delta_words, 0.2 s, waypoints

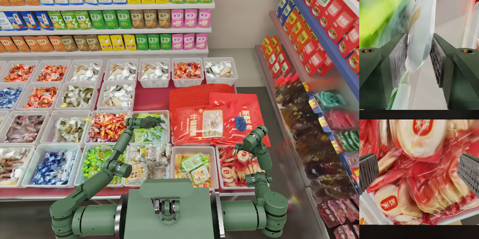R 406 1187 509, 2 100 5, 92 0 -40, 82. L -138 1300 826, 51 73 45, 73 -65 23, 24. Camera 1403, 0 83 55, 100 0 0

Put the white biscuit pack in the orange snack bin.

R left 1 away 1 tipaway 0 open 3 L up 1 tipright 1 close 5
